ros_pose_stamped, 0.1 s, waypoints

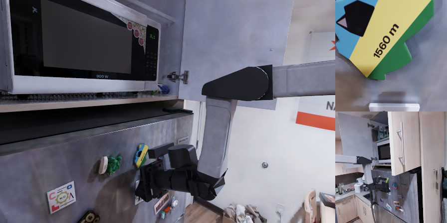R 568 38 -288, 95 3 -30, 3 -100 -2, 49. Camera 179 420 69, 62 -77 -17, -77 -63 6
pose: {position: {x: 0.5676, y: 0.0378, z: -0.2884}, orientation: {x: -0.807, y: -0.005, z: -0.590, w: 0.017}}
gripper: {position: 0.0494}

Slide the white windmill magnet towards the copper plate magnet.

pose: {position: {x: 0.5675, y: 0.0111, z: -0.2810}, orientation: {x: -0.797, y: 0.001, z: -0.604, w: -0.004}}
gripper: {position: 0.0391}
